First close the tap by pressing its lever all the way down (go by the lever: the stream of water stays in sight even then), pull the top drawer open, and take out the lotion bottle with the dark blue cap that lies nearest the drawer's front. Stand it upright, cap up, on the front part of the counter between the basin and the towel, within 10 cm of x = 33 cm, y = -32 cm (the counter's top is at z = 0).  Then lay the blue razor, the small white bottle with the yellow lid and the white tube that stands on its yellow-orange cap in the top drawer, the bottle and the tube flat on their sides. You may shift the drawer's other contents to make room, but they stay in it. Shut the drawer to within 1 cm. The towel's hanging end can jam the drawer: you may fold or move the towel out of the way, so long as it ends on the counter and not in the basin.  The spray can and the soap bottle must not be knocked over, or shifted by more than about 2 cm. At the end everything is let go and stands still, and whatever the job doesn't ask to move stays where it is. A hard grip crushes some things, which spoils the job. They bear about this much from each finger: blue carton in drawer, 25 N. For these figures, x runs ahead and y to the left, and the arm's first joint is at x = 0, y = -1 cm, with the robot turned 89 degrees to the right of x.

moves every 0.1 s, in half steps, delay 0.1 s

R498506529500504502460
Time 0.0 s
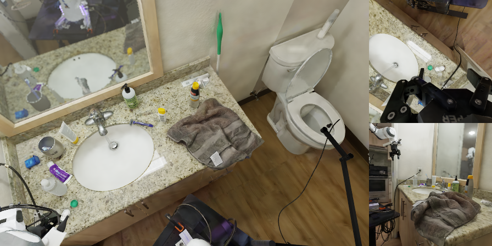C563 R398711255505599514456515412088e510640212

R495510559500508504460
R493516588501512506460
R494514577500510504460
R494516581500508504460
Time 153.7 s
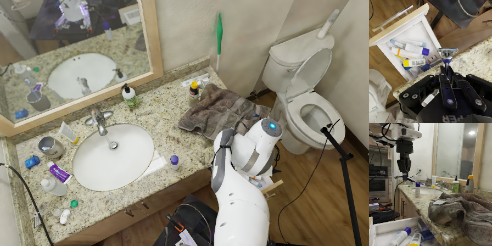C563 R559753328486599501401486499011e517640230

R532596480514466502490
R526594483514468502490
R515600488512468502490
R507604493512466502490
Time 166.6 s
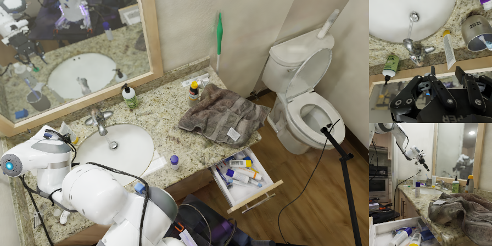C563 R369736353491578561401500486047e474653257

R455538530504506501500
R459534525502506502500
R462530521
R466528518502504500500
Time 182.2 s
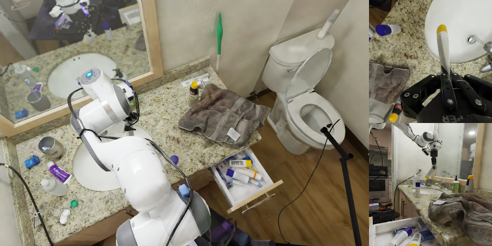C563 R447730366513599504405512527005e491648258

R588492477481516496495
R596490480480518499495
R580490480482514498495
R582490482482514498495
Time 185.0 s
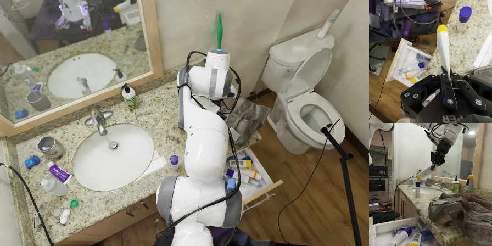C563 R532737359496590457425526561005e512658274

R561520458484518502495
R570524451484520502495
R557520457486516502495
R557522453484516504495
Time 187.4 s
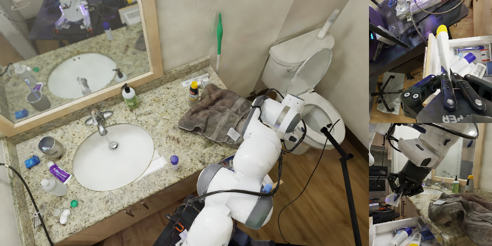C563 R589768327470578445453538580005e538674281

R534548467488516501495
R530554468488516501495
R521568473488518501495
R514580480488520500495
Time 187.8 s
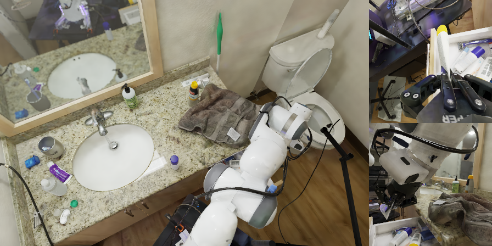C563 R594775324466576445456539581005e542679282

R506572487490518499495
R501576490490514497495
R499578492491512495495
R497564494491510495495
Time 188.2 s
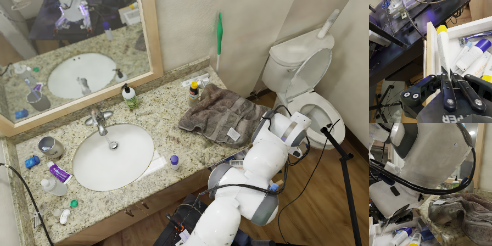C563 R595789322462574445460540582005e546687284

R495564493493510495495
R495562491494510497495
R495546491494510497495
R493542489494508497495
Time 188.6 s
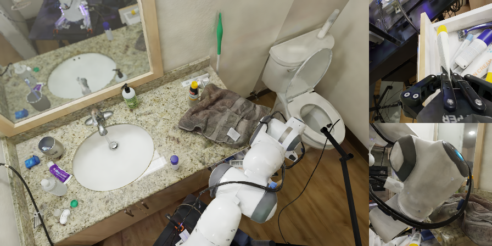C563 R595800321461574445460541582005e547692286

R493538489494508497495
R493532489494508497495
R491528489494508497495
R491524489496508497495
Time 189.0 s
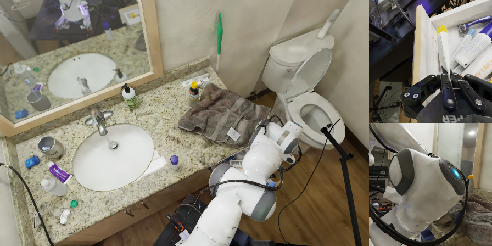C563 R595806320462574444460541582005e548695287

R491520489496508497495
R489512489496508497495
R488510487494508499495
R488514487494508499495
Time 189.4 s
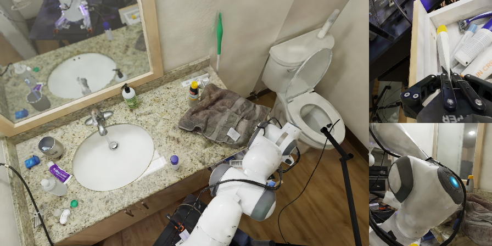C563 R595809320462574444460541582005e548696288

R486518488494508499495
R486522486496508499495
R489518489496508497495
R489512489496508497495
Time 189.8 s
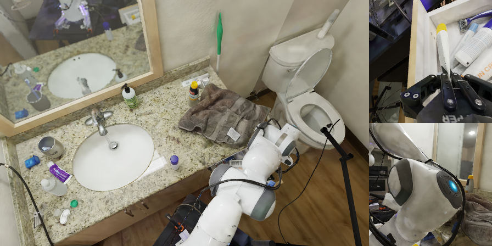C563 R595810319462573444460542582005e548697288

R489508491496508499495
R489506491496510499495
R489506491496510499495
R489506491496508499495
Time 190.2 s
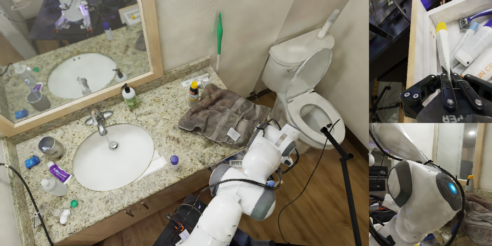C563 R595811319462573444461542582005e548697288

R489504491496508499495
R489502493498506498495
R493500495
R494500497
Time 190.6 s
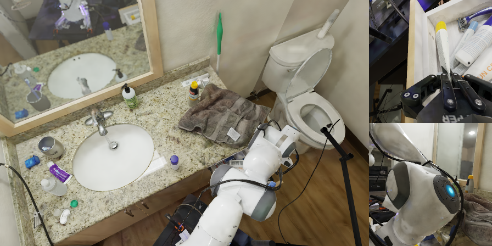C563 R594812318461573444464543582005e549697287

R494500497e493496505
R494500499
R496500499
hold
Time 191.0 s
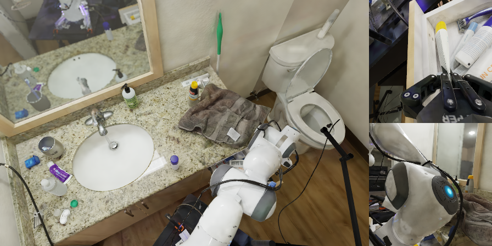C563 R593812318459573445465543583005e548697287

hold
hold
hold
hold
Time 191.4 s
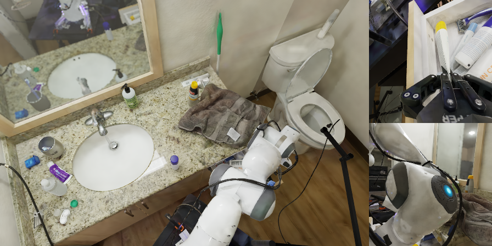C563 R593812318460573445465544583005e548697288

hold
hold
hold
hold
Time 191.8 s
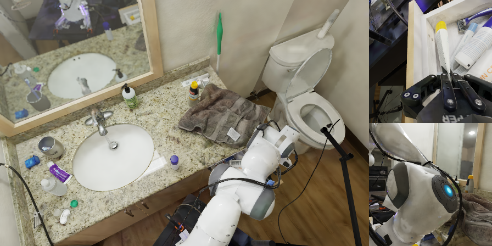C563 R593812318460573445465543583005e547697288

hold
R504498500500498500521
R504498500500498500521
R502498500498500500519
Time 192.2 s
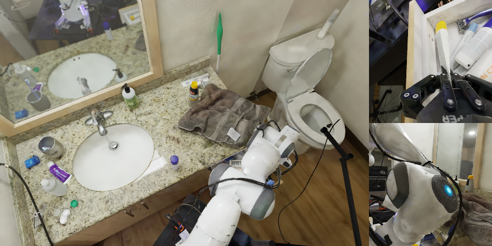C563 R593812318461574445464543583016e547697288

R500496498498500500510
R500496498
R500496498
R500496498
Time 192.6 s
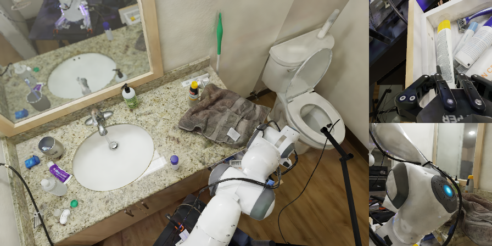C563 R593812318461574445464543583026e547697288

R500496498
R500496498
R500496498
R500496498
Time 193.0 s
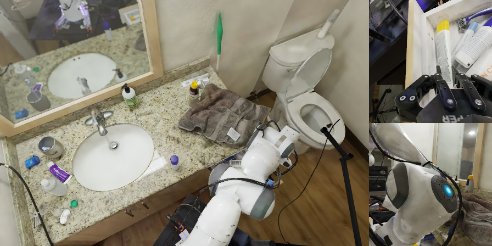C563 R593812318460573445464543583026e547697288

R506460503
R511426511
R517410510505492495500
R521406507513486490500
